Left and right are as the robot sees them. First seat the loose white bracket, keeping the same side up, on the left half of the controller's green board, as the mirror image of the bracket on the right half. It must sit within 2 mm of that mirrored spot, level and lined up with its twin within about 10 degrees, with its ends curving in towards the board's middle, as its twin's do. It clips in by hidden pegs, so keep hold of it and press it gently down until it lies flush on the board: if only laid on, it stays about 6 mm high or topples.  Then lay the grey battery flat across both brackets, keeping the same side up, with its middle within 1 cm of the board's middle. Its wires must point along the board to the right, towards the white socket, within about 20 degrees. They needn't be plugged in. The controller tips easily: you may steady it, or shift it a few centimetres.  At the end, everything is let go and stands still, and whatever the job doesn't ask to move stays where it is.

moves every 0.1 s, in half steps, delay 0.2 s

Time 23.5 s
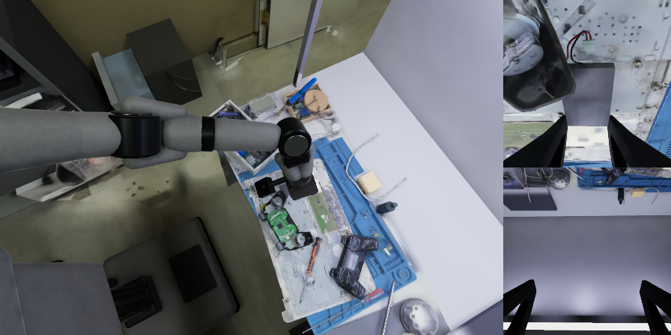C571 R512588206570562535456499590089e442600132 L534680302517598505473500596033e453598301

L478460495500446500490
L462496492498442504490
L458508485498440504490e449528530
L463502484499440502490e460516522
L472492481498442499490
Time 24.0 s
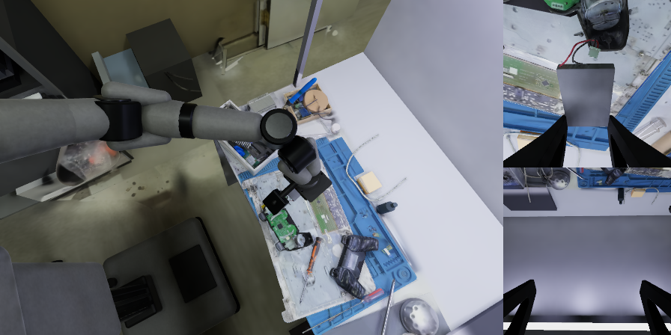C571 R512588206570562535456499590089e442600132 L533665298514598512431501573033e441602310

L474490480496442498490
L469500477497444501490
L467502476499442502490e497494501
L474496476498442499490e509480500
L482482482499444497490
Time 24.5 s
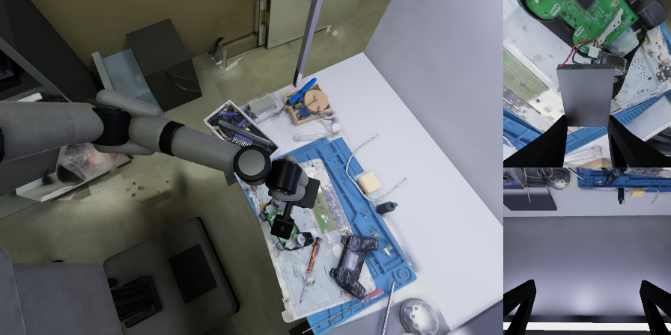C571 R512588206570562535456499590089e442600132 L526665293506599515405501531033e434608312

L489480486502442496490
L483494471499444497490
L484504469498444499490
L490502484499442497490e543464477
L502494492502468496490
